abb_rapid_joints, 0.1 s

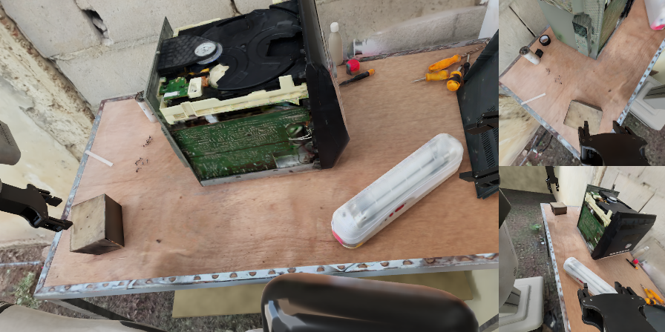R joints -28 -6 -48 -96 -9 -64 105, 319 -153 250, 31 57 -76, 95 -18 25, 63. L joints -5 -22 75 45 73 110 -101, 234 556 184, 24 -7 -97, -71 -69 -13, 56. Camera 1 4 689, 54 29 -79, 16 -96 -24
T_ROB_R: MoveAbsJ [-28.0,-6.3,-48.4,-95.6,-8.8,-64.1,105.4], vmax, fine, tool0;
T_ROB_R: g_MoveTo 62.8;
T_ROB_L: MoveAbsJ [-5.1,-22.3,75.2,44.7,73.0,110.1,-101.1], vmax, fine, tool0;
T_ROB_L: g_MoveTo 56.2;

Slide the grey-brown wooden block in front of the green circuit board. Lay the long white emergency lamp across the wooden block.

T_ROB_R: MoveAbsJ [-38.0,-19.0,-46.9,-88.9,1.1,-66.0,90.6], vmax, fine, tool0;
T_ROB_L: MoveAbsJ [-19.2,-23.5,87.2,39.9,80.8,111.0,-95.7], vmax, fine, tool0;
T_ROB_L: g_MoveTo 56.1;
